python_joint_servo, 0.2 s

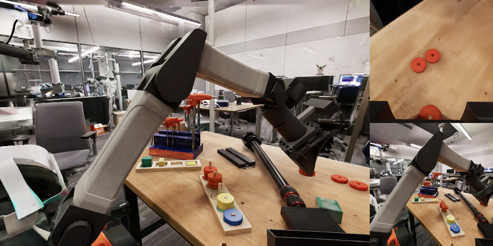R joints -13 127 108 -33 23 26, 521 -170 46, 47 -51 -73, -73 -68 0, 32. Camera -11 -314 276, 63 75 -21, 76 -64 -3
arm.servo_j([-0.227, 2.220, 1.893, -0.582, 0.400, 0.454])
arm.gripper.move(0.032)

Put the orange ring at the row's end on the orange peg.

arm.servo_j([-0.217, 2.057, 1.800, -0.636, 0.357, 0.376])
arm.gripper.move(0.000)
